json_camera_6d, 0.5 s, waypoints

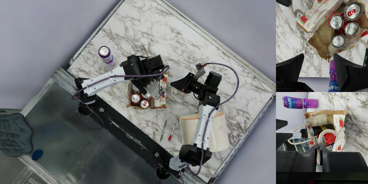R 186 -45 1001, -69 -47 54, 55 13 82, 8. L 41 -69 953, 32 26 91, -73 68 6, 74. Camera 1204, 0 -8 -100
{"right": {"position": [0.186, -0.045, 1.001], "rotation": [0.461, -0.871, -0.169, 0.553, 0.133, 0.823], "gripper": 0.008}, "left": {"position": [0.041, -0.069, 0.953], "rotation": [0.602, 0.683, -0.412, -0.730, 0.681, 0.063], "gripper": 0.074}}

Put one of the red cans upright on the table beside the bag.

{"right": {"position": [0.186, -0.046, 1.001], "rotation": [0.461, -0.871, -0.170, 0.553, 0.133, 0.823], "gripper": 0.000}, "left": {"position": [0.058, -0.005, 1.013], "rotation": [0.361, 0.832, -0.421, -0.909, 0.416, 0.042], "gripper": 0.073}}
